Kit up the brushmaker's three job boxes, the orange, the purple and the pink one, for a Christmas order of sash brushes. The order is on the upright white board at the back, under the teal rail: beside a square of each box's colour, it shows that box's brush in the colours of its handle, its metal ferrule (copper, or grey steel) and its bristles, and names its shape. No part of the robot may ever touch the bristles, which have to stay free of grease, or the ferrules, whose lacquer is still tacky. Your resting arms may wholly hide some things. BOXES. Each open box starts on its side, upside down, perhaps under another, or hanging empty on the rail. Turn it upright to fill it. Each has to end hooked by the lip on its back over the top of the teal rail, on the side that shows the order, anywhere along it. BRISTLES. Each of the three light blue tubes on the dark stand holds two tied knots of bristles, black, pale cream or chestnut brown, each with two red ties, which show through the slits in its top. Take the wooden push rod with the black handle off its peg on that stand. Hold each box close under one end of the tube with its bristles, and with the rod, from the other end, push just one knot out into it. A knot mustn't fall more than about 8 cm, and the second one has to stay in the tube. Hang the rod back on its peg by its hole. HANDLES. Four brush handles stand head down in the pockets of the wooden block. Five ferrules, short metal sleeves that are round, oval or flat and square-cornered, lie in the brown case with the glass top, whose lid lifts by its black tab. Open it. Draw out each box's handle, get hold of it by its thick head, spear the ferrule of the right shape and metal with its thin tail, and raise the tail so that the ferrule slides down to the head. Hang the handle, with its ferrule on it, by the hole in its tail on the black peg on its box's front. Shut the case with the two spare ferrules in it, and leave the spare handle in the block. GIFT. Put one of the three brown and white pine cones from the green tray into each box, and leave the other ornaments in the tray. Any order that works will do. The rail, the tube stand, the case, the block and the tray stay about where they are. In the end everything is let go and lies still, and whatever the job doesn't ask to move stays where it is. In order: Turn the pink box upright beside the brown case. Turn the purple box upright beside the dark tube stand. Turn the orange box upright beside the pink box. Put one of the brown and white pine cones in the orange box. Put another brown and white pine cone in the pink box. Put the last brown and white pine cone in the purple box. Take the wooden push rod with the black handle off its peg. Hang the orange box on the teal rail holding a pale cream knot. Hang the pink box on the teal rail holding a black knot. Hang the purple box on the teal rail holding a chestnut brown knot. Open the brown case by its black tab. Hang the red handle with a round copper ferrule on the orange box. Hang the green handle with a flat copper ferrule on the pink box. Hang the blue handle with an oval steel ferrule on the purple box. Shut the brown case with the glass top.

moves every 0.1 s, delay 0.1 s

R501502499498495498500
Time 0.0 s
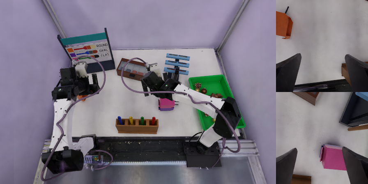C561 R520700369492569572597488522089 L433686359513573567599486496087

R503503497495491495500
R505505495492485492500
R507506494490482490500
R507506494489479489500
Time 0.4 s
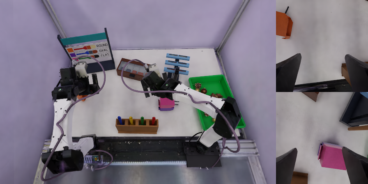C561 R521702367490573568594485530089 L433686359513573567599486496087

R506505494489477489500
R504504495489476490500
R504505494489475489500
R504506494488475489500
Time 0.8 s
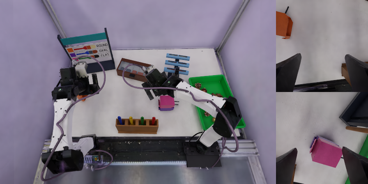C561 R524704366486581557585480549089 L433686359513573567599486496087

R505506493488475489500
R505506493488475490500
R506506493488475490500
R506506492488475490500
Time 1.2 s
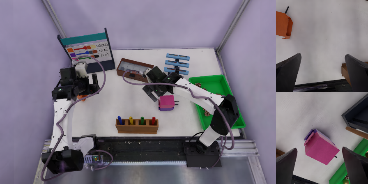C561 R526706364484588544570478568089 L433686359513573567599486496087

R507506493488475490500
R507506492488475490500
R508506492487475490500
R508506492487474490500
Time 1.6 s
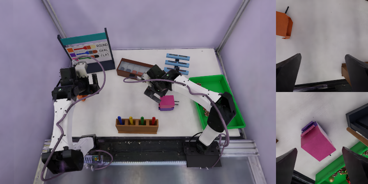C561 R528708362486594531551480584089 L433686359513573567599486496087

R508506491487474490500
R509506491487475490500
R509506491487476491500
R507504493490482493500
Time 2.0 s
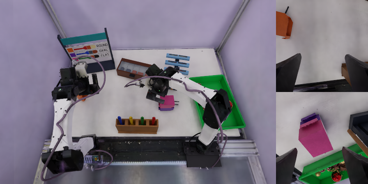C561 R531711360490598518529486595089 L433686359513573567599486496087

R508504493490483494500
R507503493490483494500
R506502494491484495500
R506503494491484495500
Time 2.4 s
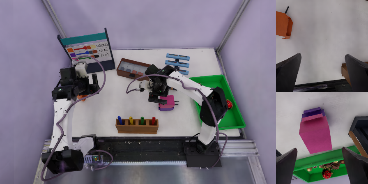C561 R533712359495600508513492599089 L433686359513573567599486496087

R507503493490485495500
R505501495492489496500
R503500496494492498500
R503499497496496499500
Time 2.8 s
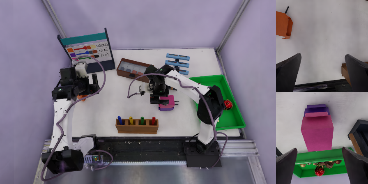C561 R534713358500600502500498600089 L433686359513573567599486496087

R502499497497497500500
R501499497497499500500
R501499497
R501499498
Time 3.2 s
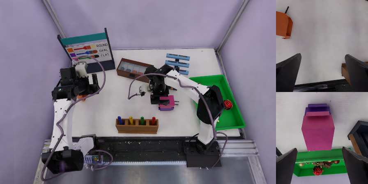C561 R534713358500600501498499600089 L433686359513573567599486496087

hold
hold
hold
hold
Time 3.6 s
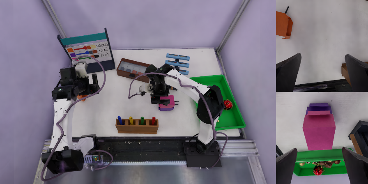C561 R534713358500600499498501600089 L433686359513573567599486496087

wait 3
R499510500
R499519500
R500520499500499500500
R501525499
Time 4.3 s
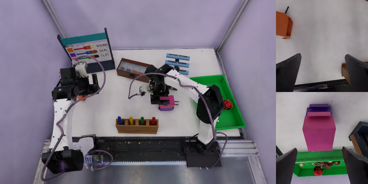C561 R534715358500600499498501600089 L433686359513573567599486496087

R500524500
R499523500
R499519500
R499517501
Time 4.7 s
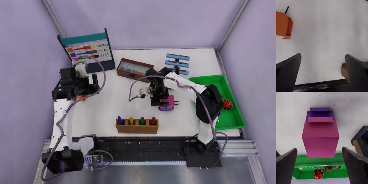C561 R535720357501600498497502600089 L433686359513573567599486496087

R500515501
R501516499
R501517499
R501517499
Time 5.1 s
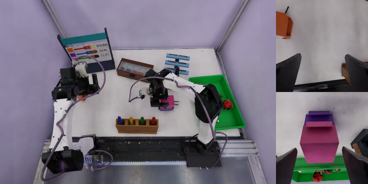C561 R534723358500600499497501600089 L433686359513573567599486496087

R501516499
R501513499
R502509498
R502507499
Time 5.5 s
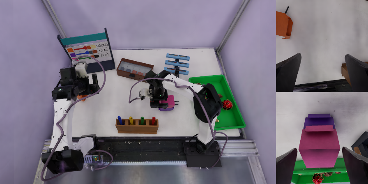C561 R534725358500600499497501600089 L433686359513573567599486496087

R502507498
R503507498
R503507497
R502506497
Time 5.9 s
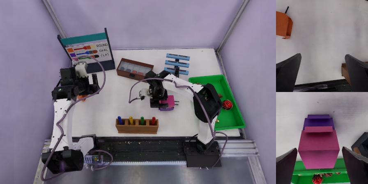C561 R534726358500600499497501600089 L433686359513573567599486496087

R501503499
hold
hold
hold
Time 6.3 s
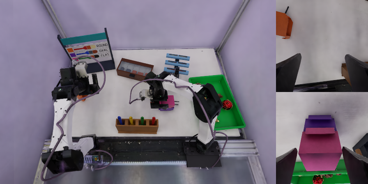C561 R534727357500600499497501600089 L433686359513573567599486496087

hold
hold
R500499500500500499460 L511495494502502495500
R500499500500500499460 L521489488505505490500
R500499500500500499460 L533483481507508484500
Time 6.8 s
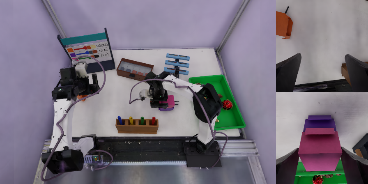C561 R534727357500600499497501600072 L433685359514573567599485496087

R500499500500500499460 L542478477509510479500
R500499499500500499460 L538482481507509481500
R500499500500500499460 L540483481506509480500
L541482481506510478500
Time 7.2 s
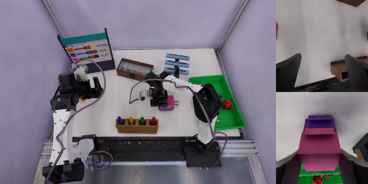C561 R534727357500600499497501600066 L442680353528564572595473487087

L535484485506509481500
R500485501 L536478484508510480500
R500471501 L539474485509511478500
R500470501 L534477488508510481500
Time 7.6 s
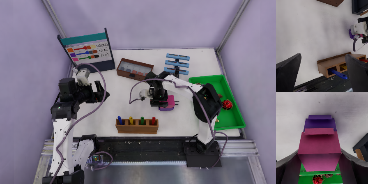C561 R534726357500600498497502600066 L451677347542555572589459479087

R498467499499503506490 L536475486508511480500
R499468495497505511490 L537472484510511478500
R499472495497505511490 L531476488508510482500
R493466496497507518490 L532474486508511480500
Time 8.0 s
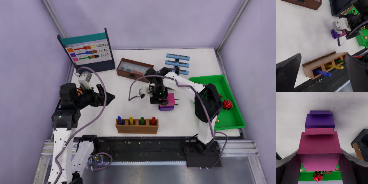C561 R534720358498600496498504600066 L460672342557542571579447468087

R488463495497509522490 L533469485509512479500
R483460492495510527490 L538468481510514476500
R480458491494511529490 L540464478511516474500
R477457490493512530490 L538462481511516473500
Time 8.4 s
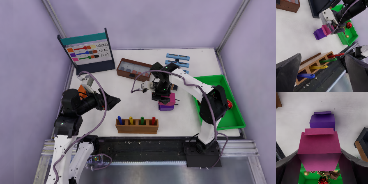C561 R533713357482598492505509600066 L469668336570526566564437457087

R474458490493512531490 L537461484511515473500
R472458489492511532490 L535462488511514474500
R471457490492511532490 L533461491511513474500
R470456491492511533490 L527465500510508479500
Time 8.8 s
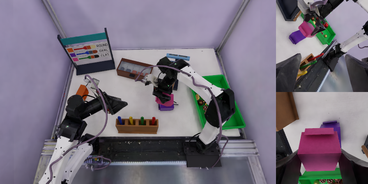C561 R529705354459590488513519597066 L481663331584506553541428444087

R470457491492511533490 L522468506509504483500
R470457491491510534490 L521472512507501488500
R470457490491510534490 L520478515505499492500
R470456491490509534490 L513483512504498494500
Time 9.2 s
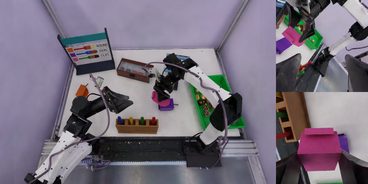C561 R523696352437576487517531594066 L489658331588493546527426438087

R470454492491508534490 L506485509504497495500
R471450493491507535490 L500482505505497495500
R472448494491507535490 L499482502505498495500
R473445494490506535490 L499484501505499496500
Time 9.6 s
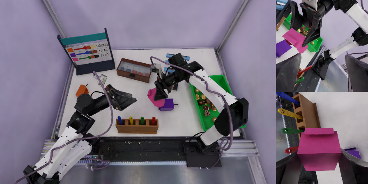C561 R517688350419557487518545588066 L491658334588492548527426438087

R475442495490504535490 L499485500504499496500
R476439496490502535490 L500486500504500497500
R478436496490501535490 L500489500503500497500
R481433494490499535490 L500492499
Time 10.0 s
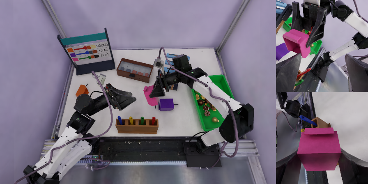C561 R510678349406533489512560579066 L491656334587489548526427437087

R484431493492498533490 L500494499
R489439493496497527490 L500497500
R492442491498496525490
R495447490499496522490
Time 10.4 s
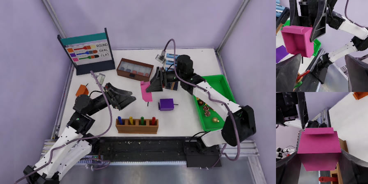C561 R505667349401508491499572570066 L491654334587486548524428435087

R497453489499496520490 L500502500
R497459489500497517490 L500502500
R498469490501497513490 L500502500
R497477491501497511490 L500502500
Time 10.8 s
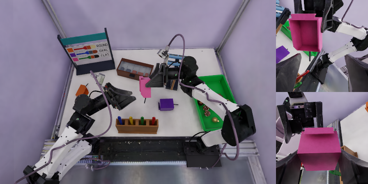C561 R504656349401492490487574566066 L491653334587486548524428435087

R498481492501497510490 L500502500
R498483492500498510490 L500502500
R498483492500499510490 L500502500
R498482492500499510490 L500502500
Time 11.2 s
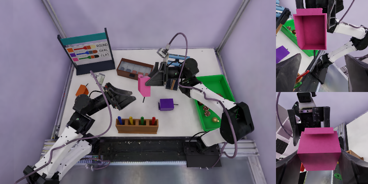C561 R503653348402485487481575563066 L491653334587486548524428435087

R498483494501500509490 L500502500
R499486496501501508490 L500502500
R500489497502502506490 L500502500
R500491497502502505490 L500502500
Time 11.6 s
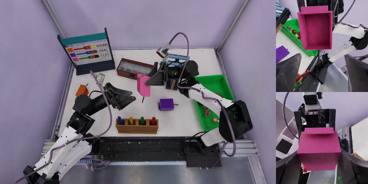C561 R503650347403481486476575562066 L491653334587486548524428435087

R500493498502502505490 L500502500
R500493498502502504490
R500494498502502504490
R500494499502501503490
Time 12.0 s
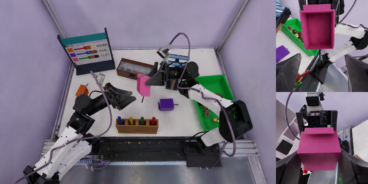C561 R502650346403479486475574562066 L491654334587487548524428435087

R500496499
R501497499
hold
hold
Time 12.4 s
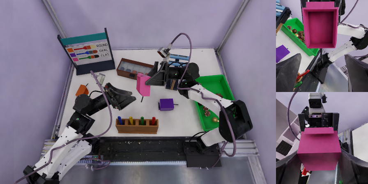C561 R502648346404477487474573563066 L491654334587487548524428436087

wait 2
L503500503
L506500505
L508500507
L509498507
